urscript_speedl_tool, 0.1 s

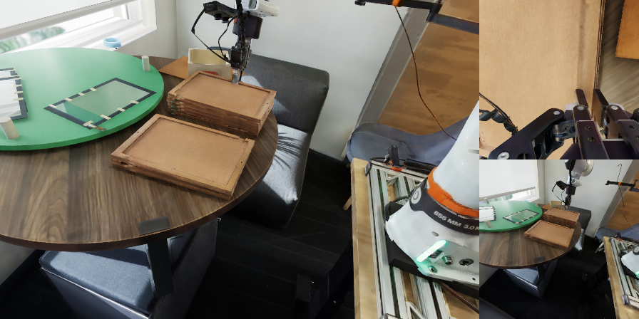R 30 329 744, -10 95 -29, 30 31 90, 14. Camera 391, 8 65 76, 99 -12 0

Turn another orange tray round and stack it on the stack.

speedl(in_tool([0.000, 0.000, 0.000, 0.00, 0.00, 0.00]), a=5)
rq_move(254)
